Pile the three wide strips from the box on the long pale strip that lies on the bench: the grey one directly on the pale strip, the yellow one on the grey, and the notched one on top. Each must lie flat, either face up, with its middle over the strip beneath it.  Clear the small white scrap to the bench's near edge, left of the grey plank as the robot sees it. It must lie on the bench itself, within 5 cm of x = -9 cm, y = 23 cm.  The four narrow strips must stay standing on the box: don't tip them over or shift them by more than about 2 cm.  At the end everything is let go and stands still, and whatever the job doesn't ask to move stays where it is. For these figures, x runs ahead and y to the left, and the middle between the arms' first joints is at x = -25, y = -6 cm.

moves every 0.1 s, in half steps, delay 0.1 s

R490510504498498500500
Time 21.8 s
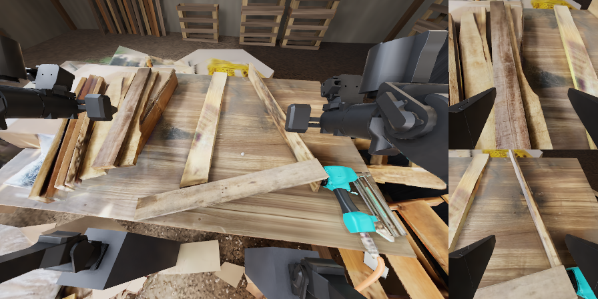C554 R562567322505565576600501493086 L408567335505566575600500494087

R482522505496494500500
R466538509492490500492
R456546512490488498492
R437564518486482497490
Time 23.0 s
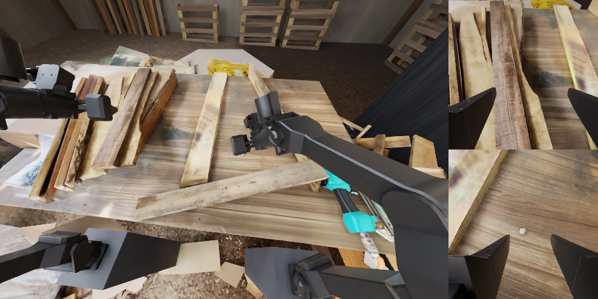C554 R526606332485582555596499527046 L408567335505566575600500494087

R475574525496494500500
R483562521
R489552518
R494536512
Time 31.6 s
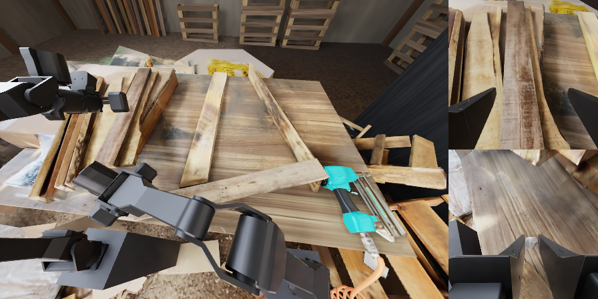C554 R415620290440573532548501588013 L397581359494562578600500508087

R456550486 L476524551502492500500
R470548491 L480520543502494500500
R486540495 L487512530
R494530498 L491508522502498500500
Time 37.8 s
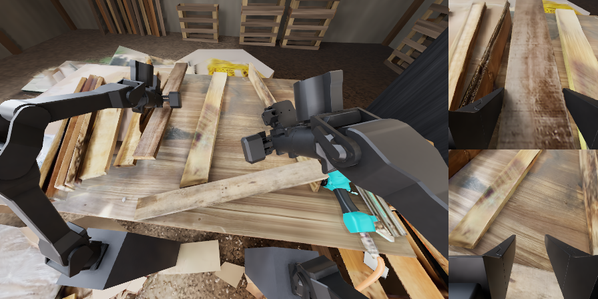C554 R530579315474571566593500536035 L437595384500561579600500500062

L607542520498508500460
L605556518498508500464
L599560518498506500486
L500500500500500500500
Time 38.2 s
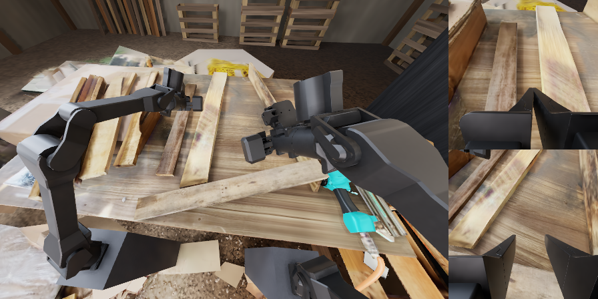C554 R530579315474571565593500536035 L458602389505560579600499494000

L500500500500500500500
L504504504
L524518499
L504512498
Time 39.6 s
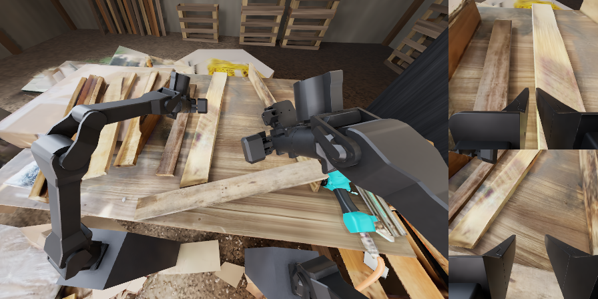C554 R530579315474571565593500536035 L460605388505560580600499494019

L449534478500496502540
L441542474500496502538
L439542474500496502526
L447536478502496500505
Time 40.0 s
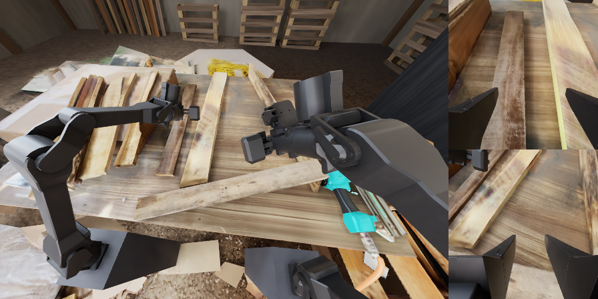C554 R530579315474571565593500536035 L449611384502560580600500497084

L455532482
L471522485
L476514489
L488506496
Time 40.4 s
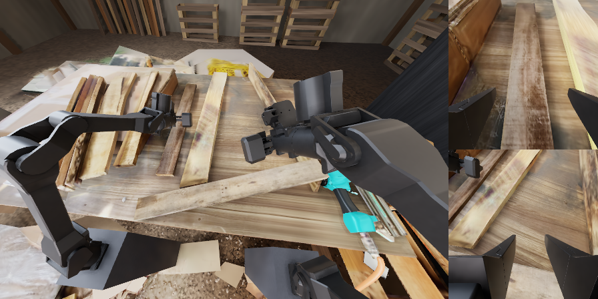C554 R530579315474571565593500536035 L441617380501560580600500499087

hold
hold
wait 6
L502516508
L503530518
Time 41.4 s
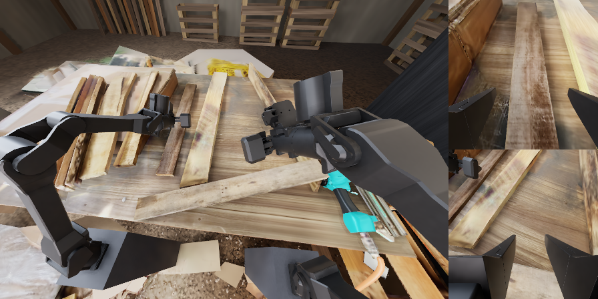C554 R530579315474571565593500536035 L440617380501560580600500499087

L503548520
L501552520
L501544514
L502536510
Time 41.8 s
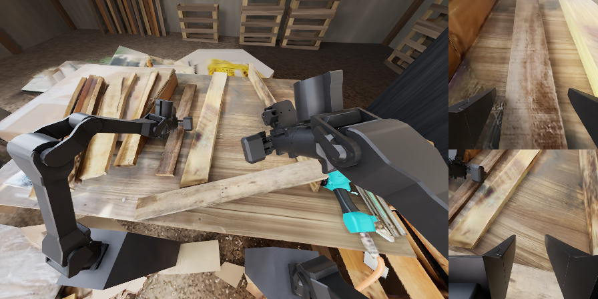C554 R530579315474571565593500536035 L441626384501560580600500499087

L500518504498500500460
L498506502498500500460
L502500500500500500460
L502498500500500500460
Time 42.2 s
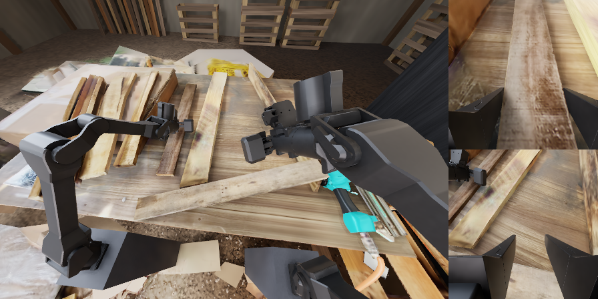C554 R530579315474571565593500536035 L440630385501560580600500499066

L500500500500500500460
L500500500500500500460
L500488498
L500476498
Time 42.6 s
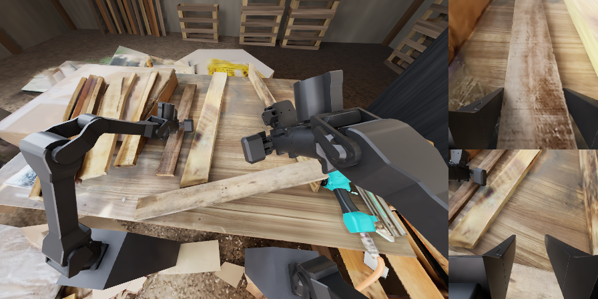C554 R530579315474571565593500536035 L440629384501561580600500499066

L500464496
L500460496
L502462498
L500472498
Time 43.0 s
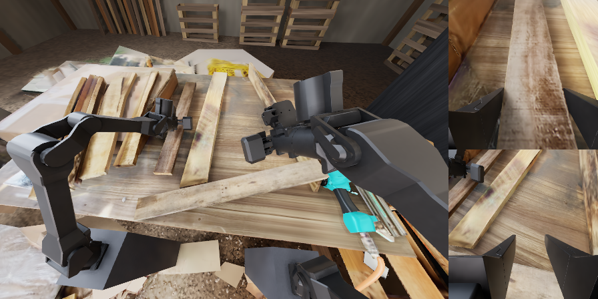C554 R530579315474571565593500536035 L440624383501561579600500498066

L502484500
L502492500
L500494502
L500494502
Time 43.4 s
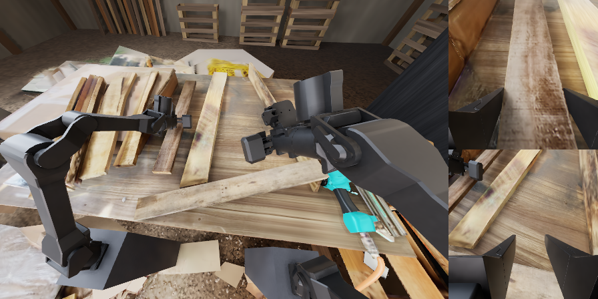C554 R530579315474571566593500536035 L441622383501561579600500498066

L500494502
L502496502
hold
L500496502
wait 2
L510492502
L524486503
L544474508500504500490
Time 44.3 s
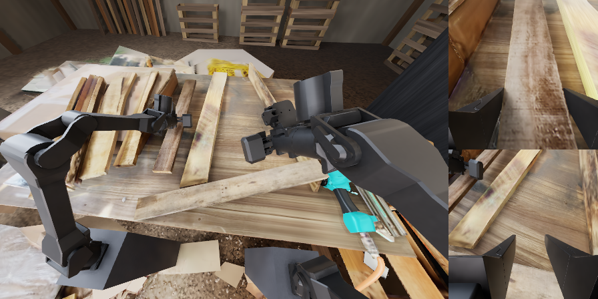C554 R530579315474571566593500536035 L442620384501561579600500498066

L556468512500506500490
L573464515498508498490
L587462517498508498490
L597480520500506500490
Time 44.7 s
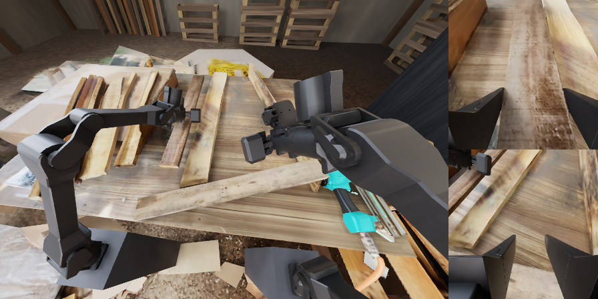C554 R530579315474571566593500536035 L454614387505561579600500494066

L597498520500506500490
L585516517
L575520515
L547532516
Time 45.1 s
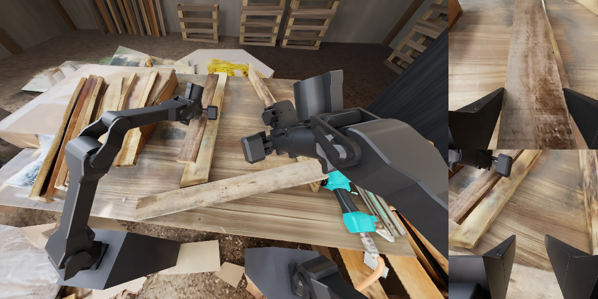C554 R530579315474571566593500536035 L473614391508561579600500490066

L525540515
L507538514
L504532510
L502520504
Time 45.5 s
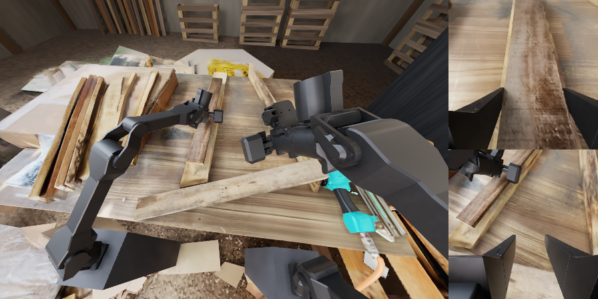C554 R530579315474571566593500536035 L477622393507562578600500491066

L502518500
L500510500500502500520
L500506500500502500520
L500506498498502500520
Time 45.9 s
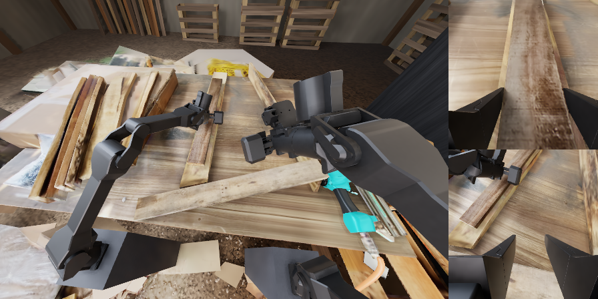C554 R530579315474571566593500536035 L478624394508561579600500490076

hold
L498508498
L498508498
L500506498
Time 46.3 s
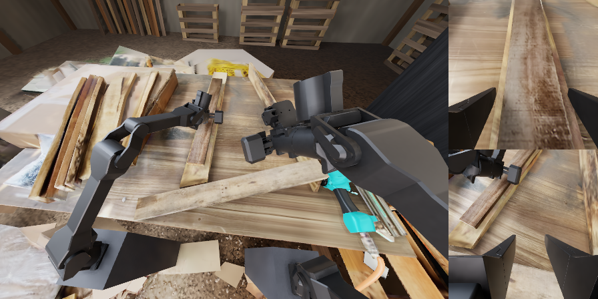C554 R530579315474571566593500536035 L478623394508561579599499490087

L500504500
hold
hold
hold
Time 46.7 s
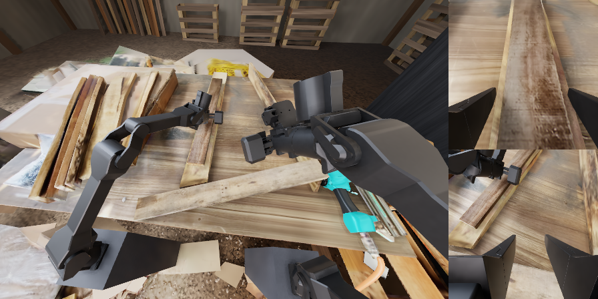C554 R530579315474571566593500536035 L478624394508561579599499490087

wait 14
L500484498
L500472494
L496446490
L493432484500498500500
L471440461494496500492
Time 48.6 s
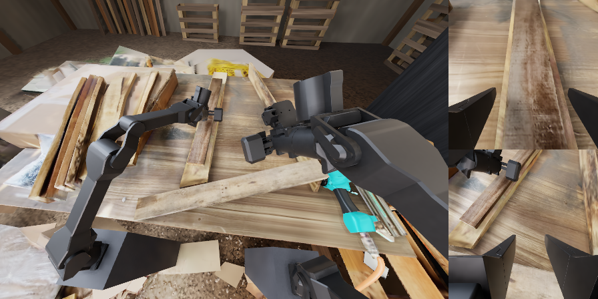C554 R530579315474571566593500536035 L477617393508561578599500490087

L454456442490494500492
L435468422486490497492
L427466409484488497493
L420462401484488499487
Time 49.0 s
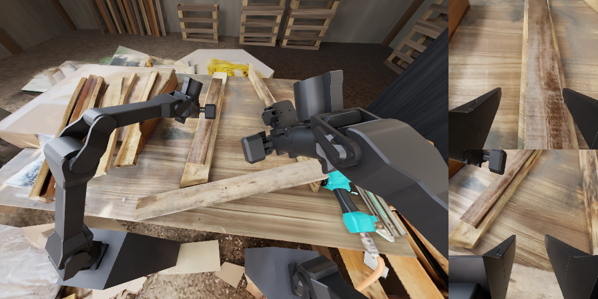C554 R530579315474571566593500536035 L467607380505567574600499495070

L418458399484488499494
L418462399484490499487
L416460399484488497495
L416462399482488497487
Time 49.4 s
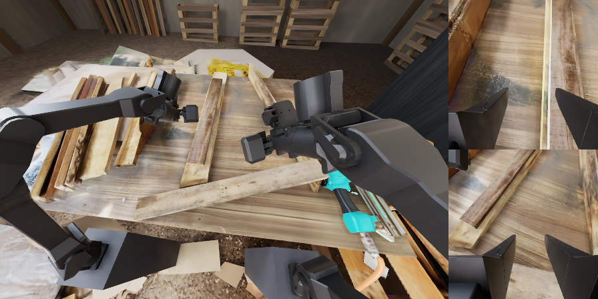C554 R530579315474571566593500536035 L451598360499575567600498504052

L416462397482488497500
L416468395482488499489
L414474395484490499500
L414480395484490497492
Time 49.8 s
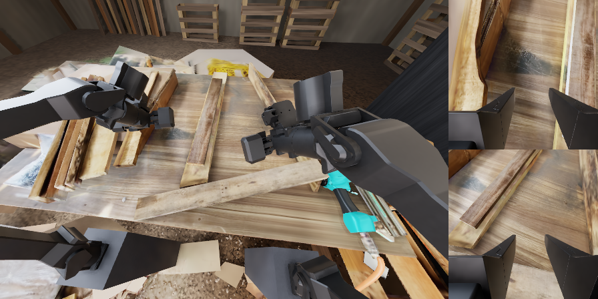C554 R530579315474571566593500536035 L434590339495582557599497513036

L412486393484488497500
L412494393484488499495
L414498393486490499500
L418506399486490499500
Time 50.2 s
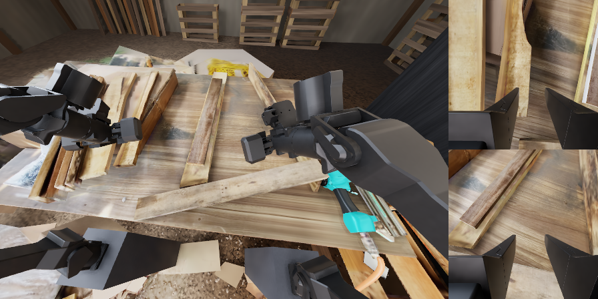C554 R530579315474571566593500536035 L416586318492588547598498521031

L424508405486492499500
L433508417488492500500
L441508428490494500500
L452506442492496502500
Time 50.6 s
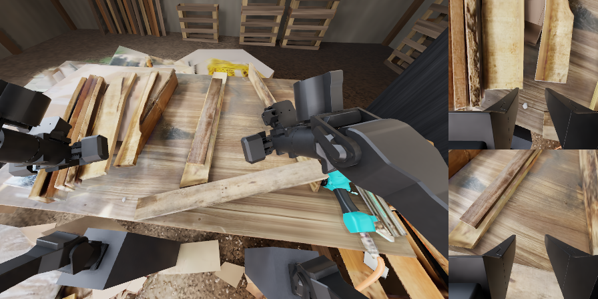C554 R530579315474571566593500536035 L402587300490592539596499527031

L460506452494496502500
L471504465
L479504475496498500500
L490500488
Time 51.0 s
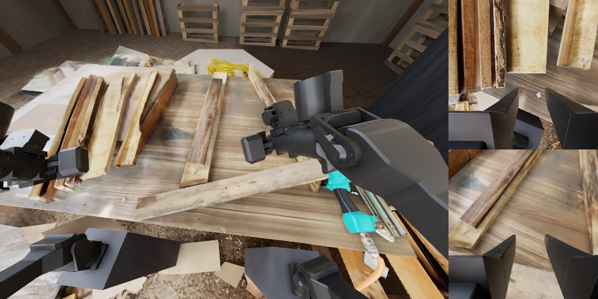C554 R530579315474571566593500536035 L394588291489593535595500530031

L496500496
hold
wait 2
L506516500496500498489
L508532500490500498489
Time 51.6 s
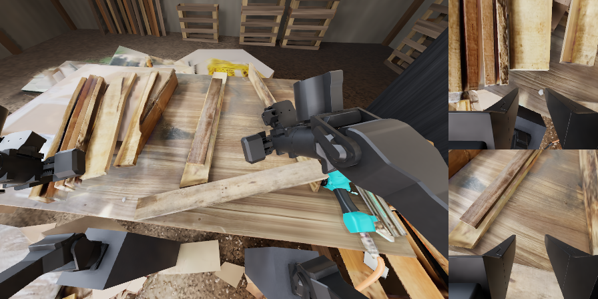C554 R530579315474571566593500536035 L394588290489593534596500530026

L508550502488500496494
L506560504490500498500
L504566504
L502566502
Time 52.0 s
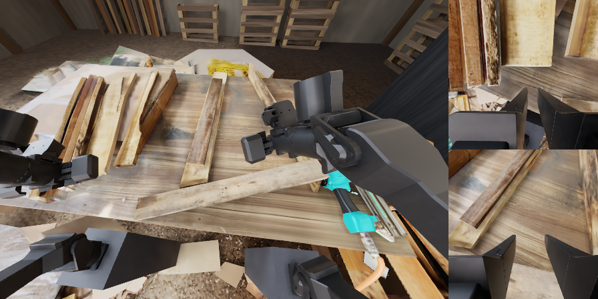C554 R530579315474571566593500536035 L395598290491596528596500529013

L496550510
L493534518
L497518524
L503506528
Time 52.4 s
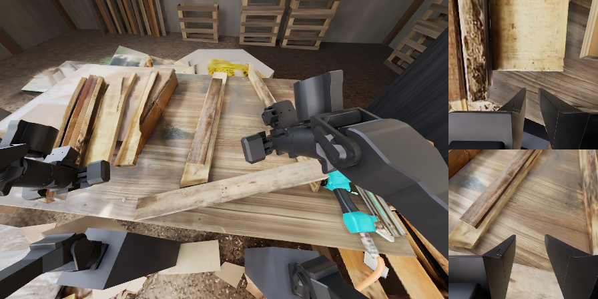C554 R530579315474571566593500536035 L395607293491596528595500530015

L515500531500496500500
L523498529500492498500
L529498529500492498500
L529498529500494498500
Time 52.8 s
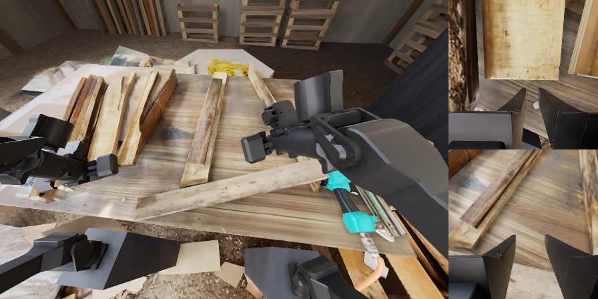C554 R530579315474571566593500536035 L398608298491596527594500533015

L529500529500494500500
L527500529502492500500
L525498525502494500500
L521498521500494500500
